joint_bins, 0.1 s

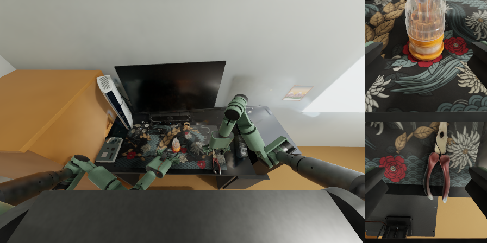R joints 134 -90 -109 -104 34 137 54, 395 -178 108, 0 0 -100, 2 -100 0, 72. L joints 59 82 13 -108 36 92 -99, 429 72 62, 78 -36 -51, -42 -91 0, 73. Torso joints 597. Base. Head 0 49. Camera 106 -1 740, 64 1 -76, 0 -100 -1

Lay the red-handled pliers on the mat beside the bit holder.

123 131 127 126 129 125 128 252 128 128 128 128 128 128 128 255 128 128 128 128 128 128
